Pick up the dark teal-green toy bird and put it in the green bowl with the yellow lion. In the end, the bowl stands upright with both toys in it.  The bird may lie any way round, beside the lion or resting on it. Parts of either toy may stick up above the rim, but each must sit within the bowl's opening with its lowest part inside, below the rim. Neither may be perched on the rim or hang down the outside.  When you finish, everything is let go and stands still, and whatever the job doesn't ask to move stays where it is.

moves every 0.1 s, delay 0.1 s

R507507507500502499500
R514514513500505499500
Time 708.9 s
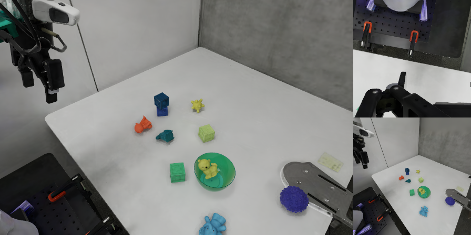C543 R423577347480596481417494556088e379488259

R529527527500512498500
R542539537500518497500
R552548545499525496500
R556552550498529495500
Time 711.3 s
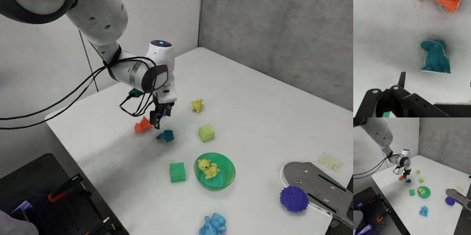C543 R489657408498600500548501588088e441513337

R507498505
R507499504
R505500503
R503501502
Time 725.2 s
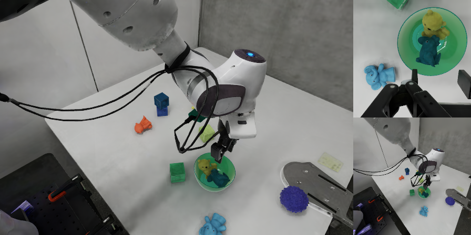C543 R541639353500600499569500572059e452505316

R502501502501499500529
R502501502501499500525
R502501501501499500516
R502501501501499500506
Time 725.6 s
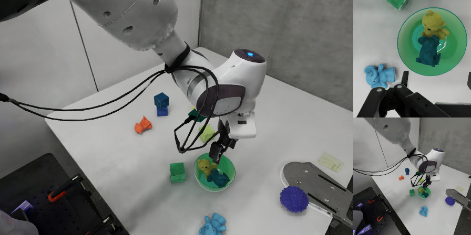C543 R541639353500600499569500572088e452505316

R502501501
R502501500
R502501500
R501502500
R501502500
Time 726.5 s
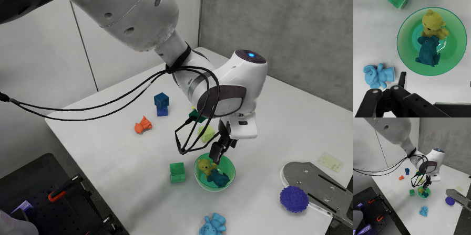C543 R541639353500600500568500573087e452506316

hold
hold
hold
hold
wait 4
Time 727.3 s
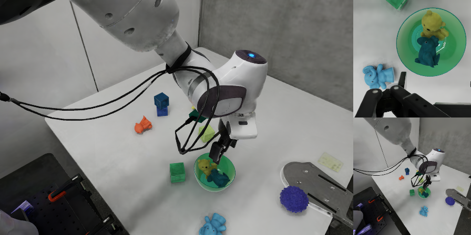C543 R541639353500600500569500573087e452506316

hold
hold
hold
hold
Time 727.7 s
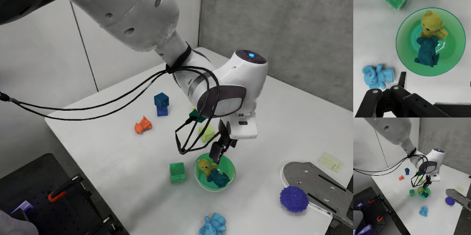C543 R542639353500600500569500573087e452506316

done
